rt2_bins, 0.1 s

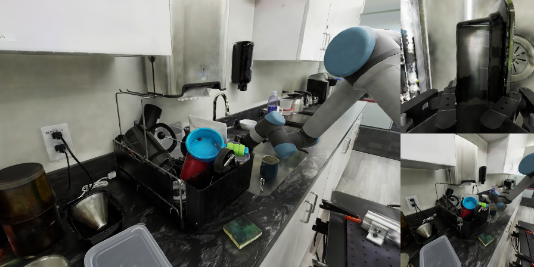R 769 -116 148, 64 1 -77, -77 -1 -64, 25. Camera 282 675 588, 64 -68 -34, -73 -69 0

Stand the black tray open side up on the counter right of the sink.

0 125 124 135 128 134 131 254
